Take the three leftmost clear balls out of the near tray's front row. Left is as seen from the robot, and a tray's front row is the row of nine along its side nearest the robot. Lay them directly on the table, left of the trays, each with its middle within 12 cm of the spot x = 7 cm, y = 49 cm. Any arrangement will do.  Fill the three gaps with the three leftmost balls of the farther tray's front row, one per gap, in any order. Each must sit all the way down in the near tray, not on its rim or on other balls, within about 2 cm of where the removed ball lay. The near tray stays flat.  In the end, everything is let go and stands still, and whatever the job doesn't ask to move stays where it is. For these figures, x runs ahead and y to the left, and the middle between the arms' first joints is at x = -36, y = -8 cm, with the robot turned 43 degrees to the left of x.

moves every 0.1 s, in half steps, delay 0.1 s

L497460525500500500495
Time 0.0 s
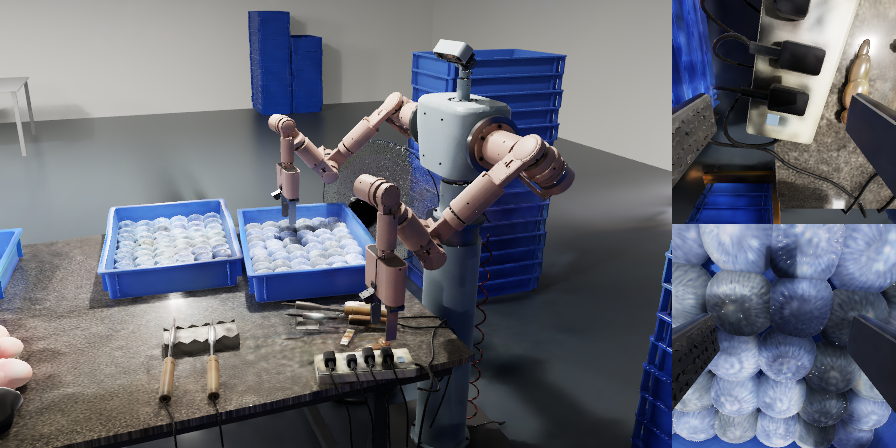C520 R459687774499600499466501594082e494653809 L530687577499600498466501594082e562653615

L500418545500498500495
L497438531499500502492
L499478508500500500492
L503496497500498500492
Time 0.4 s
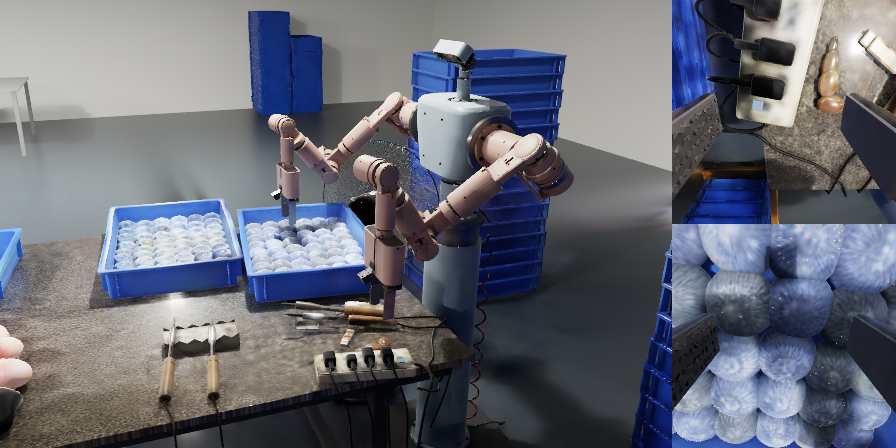C520 R458687774499600499466500594082e494653809 L529677583499600499467501594074e558648618

L505498498498498499495
L505498498
L505498498
hold
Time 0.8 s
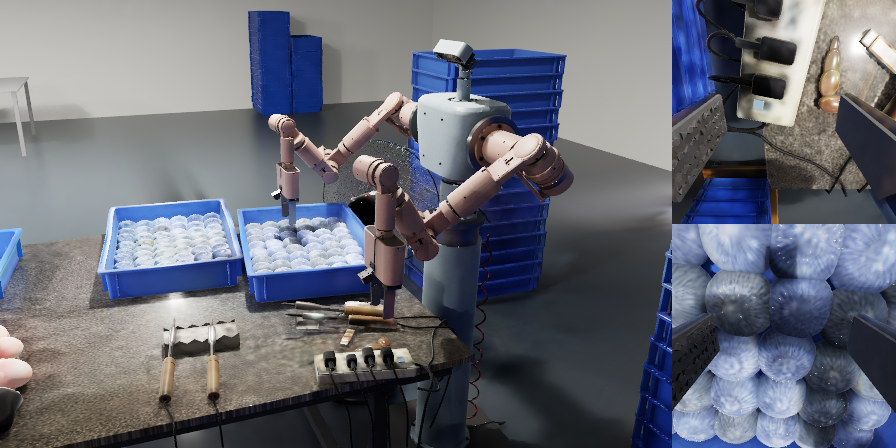C520 R458687774499600499466500594082e494653809 L529677583499600498466501594068e558648618

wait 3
L493500502499504502500e500500500
L475496506499516504500e498498499
L448492515497532509500e496496500
L423488529493548512500e495494502
L403484549492562516500e492494504
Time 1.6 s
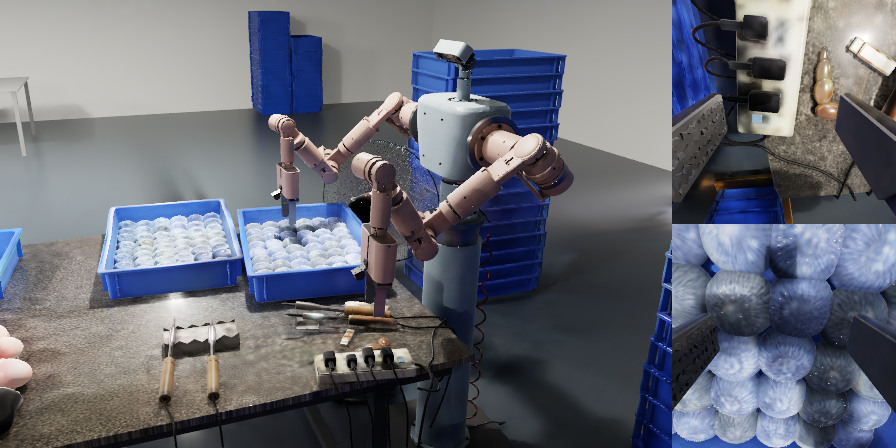C520 R459687774499600499466501594082e494653809 L522676585494600497481502598068e557648617

L390480572491574518500e492492505
L386480601493584519500e489490507
L392482631494590517500e489488507
L406486657496594516500e488488508
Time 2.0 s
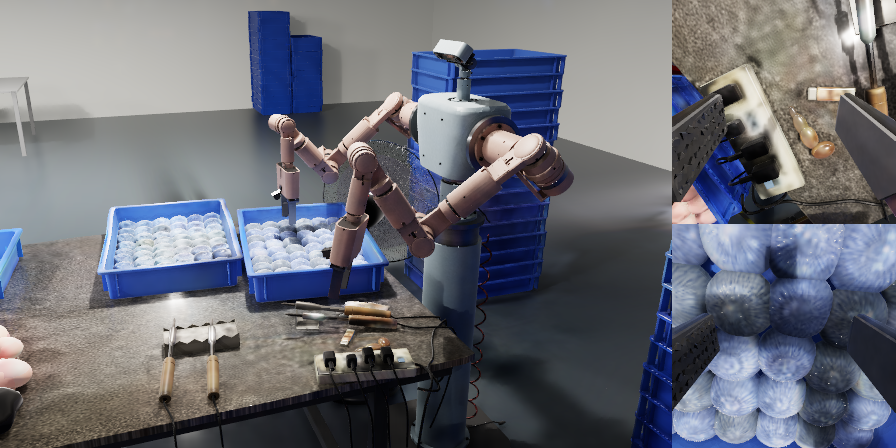C520 R459687774499600499466501594082e494653809 L500671602479598499535509593068e555646618

L426492682499598515500e488488510
L456500699500598511500e489488513
L488510707502596507500e489488513
L519516708505594504500e490488515
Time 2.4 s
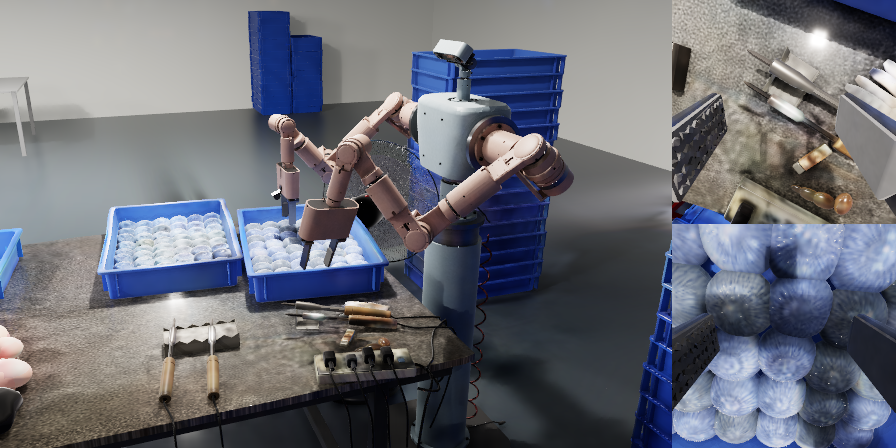C520 R459687774499600499466501594082e494653809 L487670640475595516586515548068e553644620

L547522695508588501500e490488515
L571526678510578495500e493490514
L585528655509570493500e493488514
L590528631509562493500e493490514
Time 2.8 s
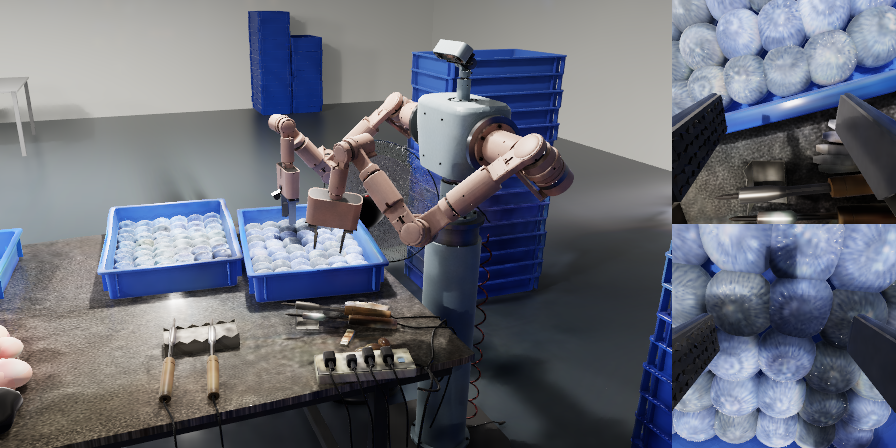C520 R459687774499600499466501594082e494653809 L497675679490594533599514490068e551641623

L587524605508550490500e495492513
L578520578505538491500e496492511
L559514554505528493500e497496508
L536508530504516495500e499498504
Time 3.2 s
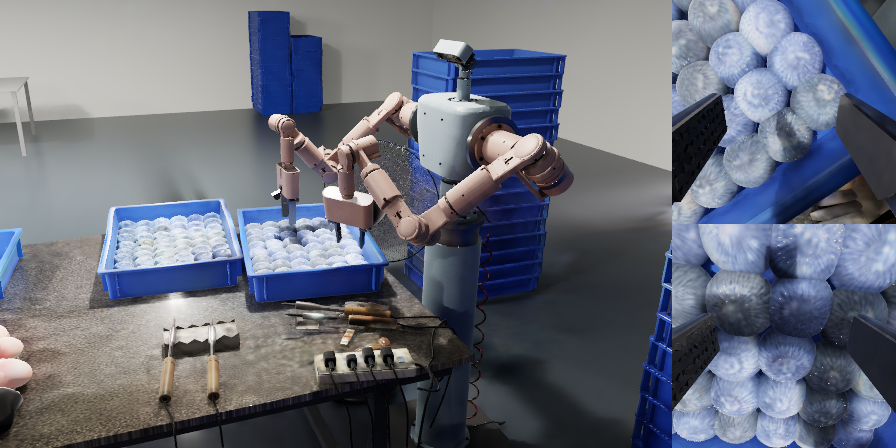C520 R459687774499600499466501594082e494653809 L514679699507592538590510459068e550640626

L515504512503506499500e500500500
L503502503
hold
hold
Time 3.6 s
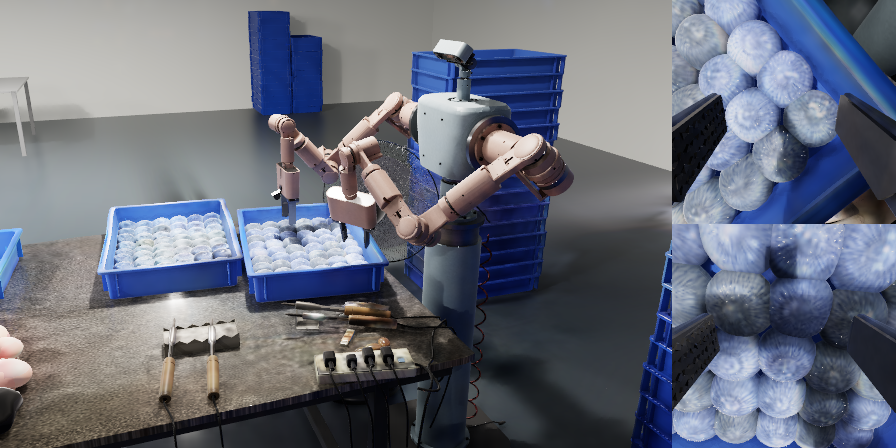C520 R459687774499600499466501594082e494653809 L517680702510591539589510455068e550640626

hold
L500510504
L501522509
L503528510
L504524508e497496490
L504522508498502499500e495494490
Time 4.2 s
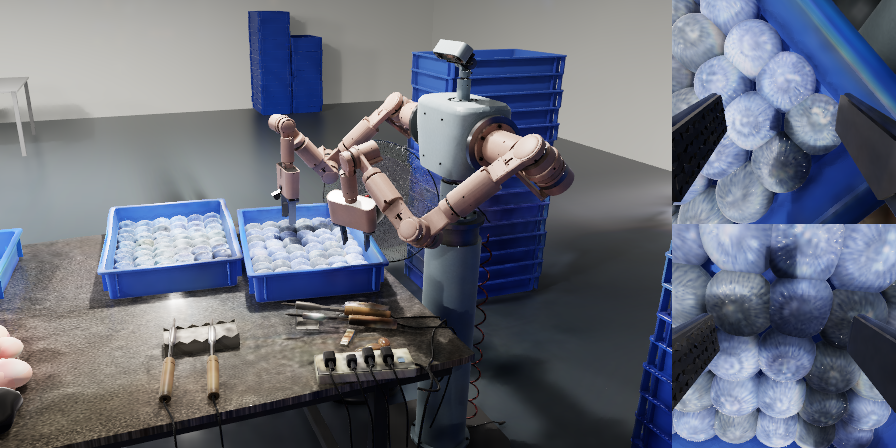C520 R459687774499600499466501594082e494653809 L517684704510591540588510454068e551641626

L502522505
L502522507
L502520507
L502518505
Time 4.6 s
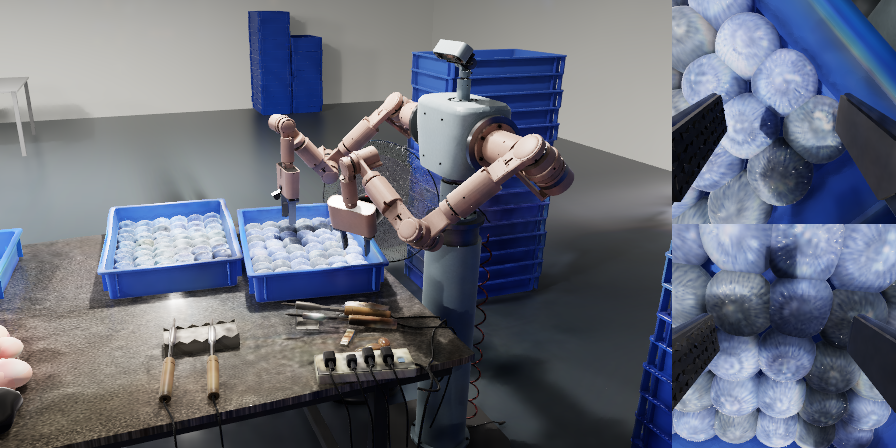C520 R459687774499600499466501594082e494653809 L517688704511592539588509454068e551642625

L500516504
L500514504
L502512505
L502512505
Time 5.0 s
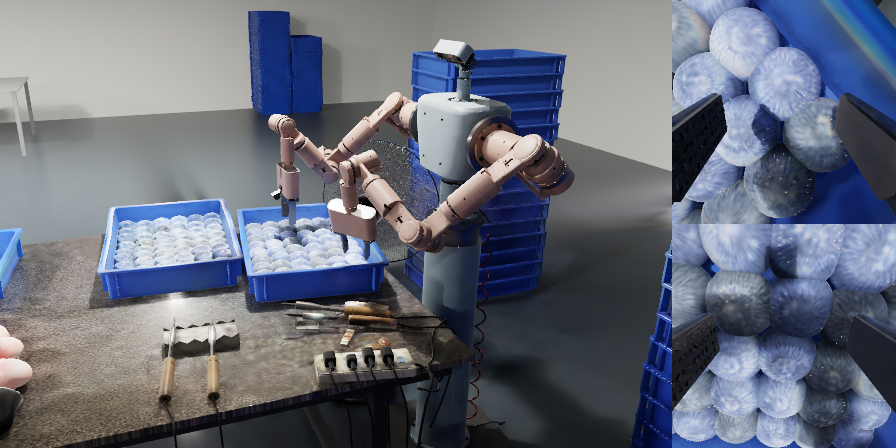C520 R459687774499600499466501594082e494653809 L518691705511592539588509454068e552643626

L500512504
L501510503
L501508503
L501508503
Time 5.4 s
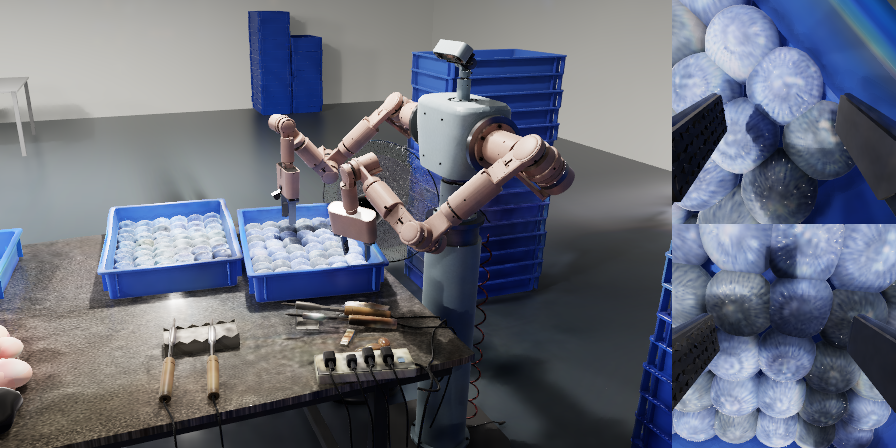C520 R459687774499600499466501594082e494653809 L518693706511592539588509454068e552644626

L501508503
L501506503
L499504502
L499504502
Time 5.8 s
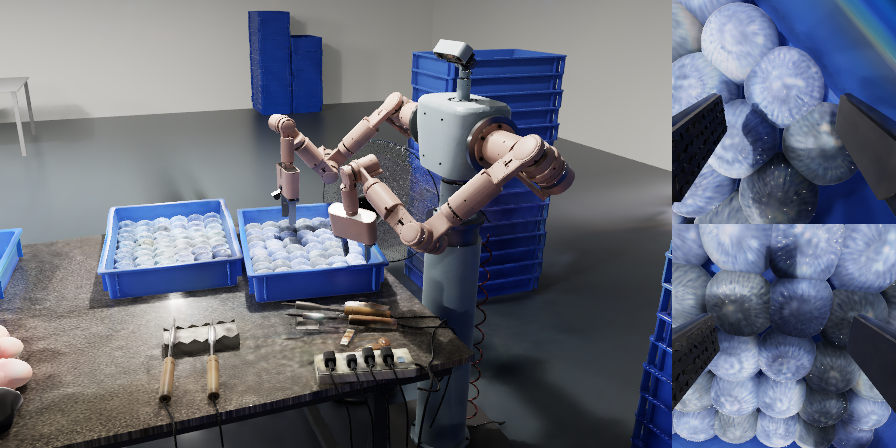C520 R459687774499600499466501594082e494653809 L518695707511592539588509454068e553644626

L501506503
L501506503
L499504502
L500504500
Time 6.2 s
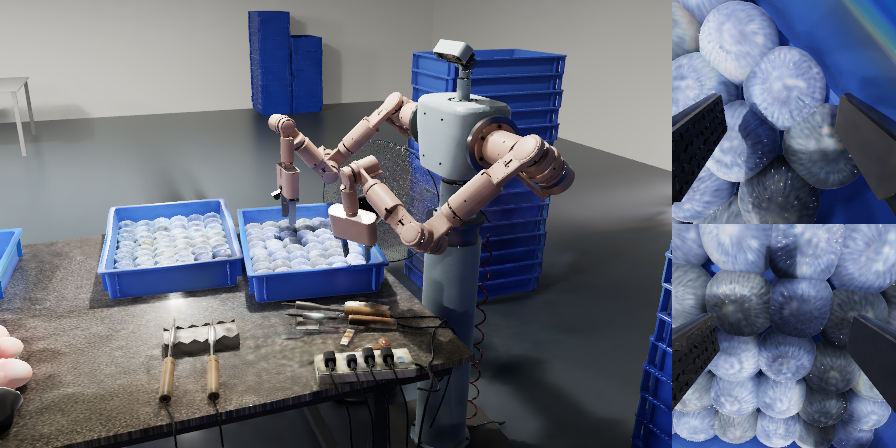C520 R459687774499600499466501594082e494653809 L518696707511592539588509454068e553645627

L502504501
L501506503e504506512
L501506503e504506512
L500504504
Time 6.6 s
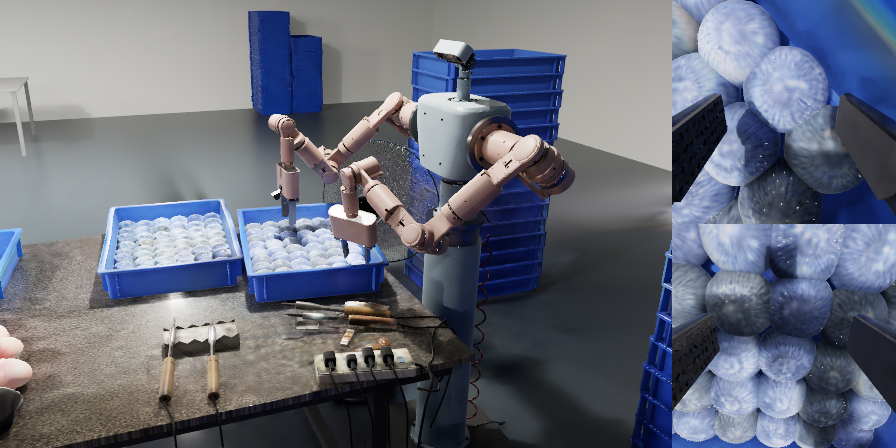C520 R459687774499600499466501594082e494653809 L518697708510592539588510453068e554646627

L501504503
L501504503
hold
hold
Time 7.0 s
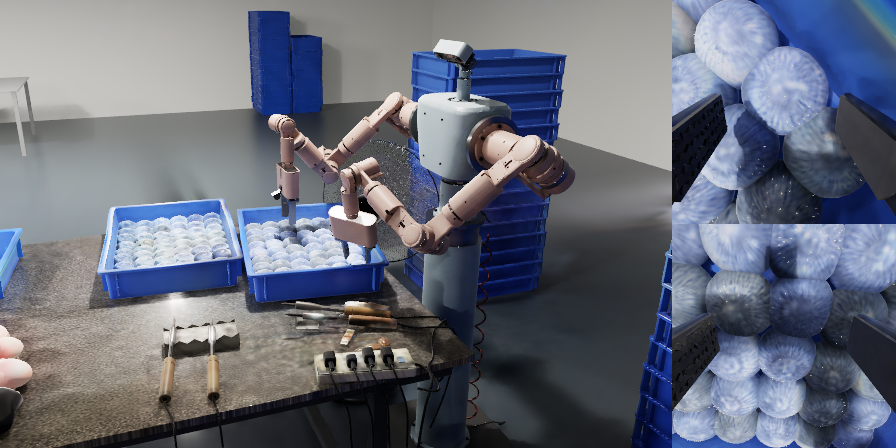C520 R459687774499600499466501594082e494653809 L518697708511592539588509454068e554646628

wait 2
L501508503
L502516507499502497500
L503522510
L503522510
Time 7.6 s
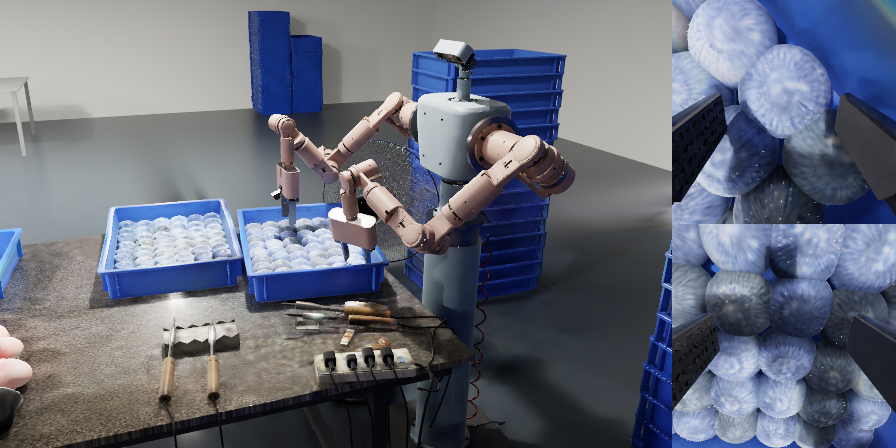C520 R459687774499600499466501594082e494653809 L518700709512592538588508453068e554647629

L503522510
L503522510
L502512505e511514510
L502512505e510512508
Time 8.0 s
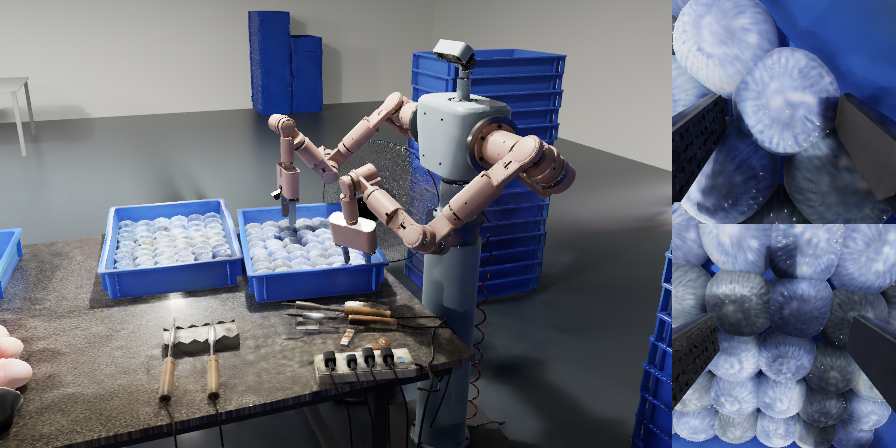C520 R459687774499600499466501594082e494653809 L519703711512592538588508453068e555648630

L502516507
L502514505
L500508506
L498502512
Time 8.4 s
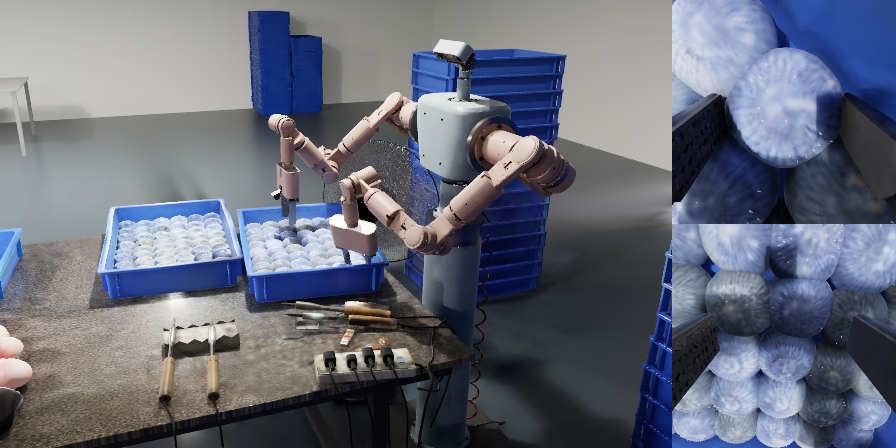C520 R459687774499600499466501594082e494653809 L519706712512592538588508453068e556648631

L499500508
L500500506
L499500508
L498500510
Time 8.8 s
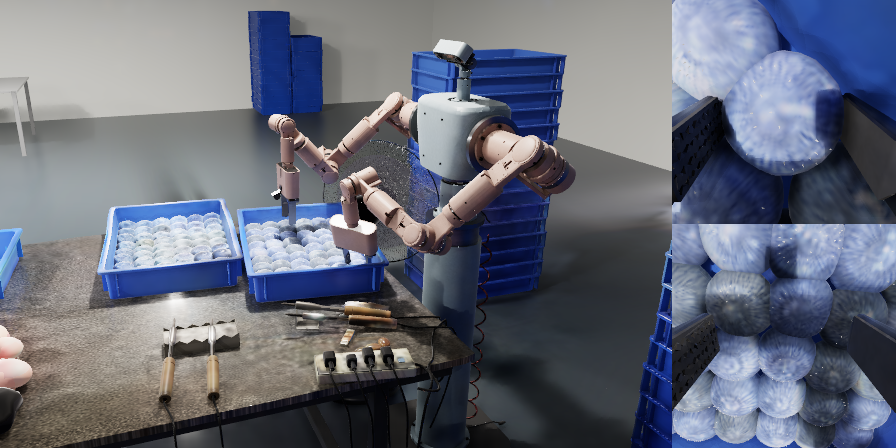C520 R459687774499600499466501594082e494653809 L519707714512592538588508452068e555647631

L499502502
L500502496
L501504492e513520505
L501504492e516522508
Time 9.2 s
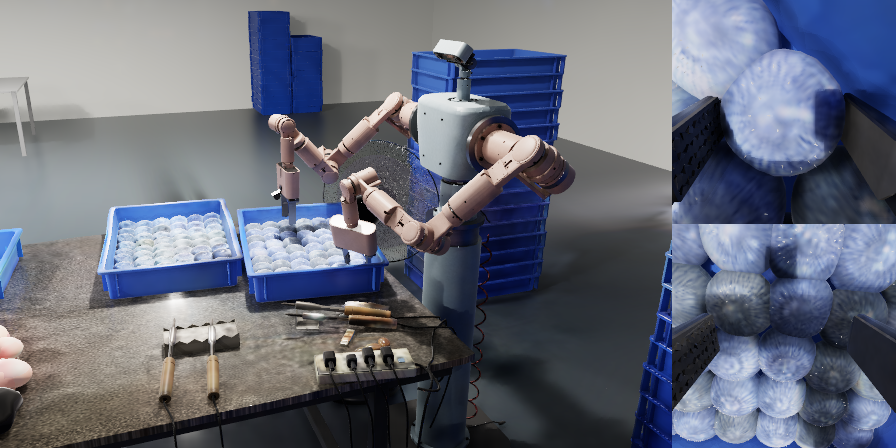C520 R459687774499600499466501594082e494653809 L519707714512592538588508453068e554646631

L504504495
hold
L500504500
L500504500
